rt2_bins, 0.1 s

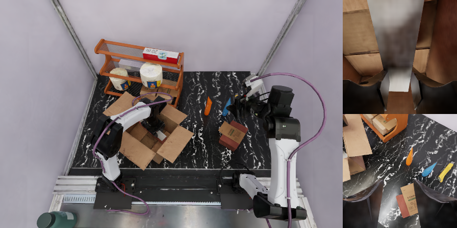R 263 -238 353, 75 52 -42, 57 -82 1, 49. L 264 101 60, 2 4 -100, 74 -67 -1, 33. Camera -159 2 975, 51 3 -86, 1 -100 -2

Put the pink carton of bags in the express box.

0 128 128 128 128 128 128 115 128 128 127 129 128 128 255
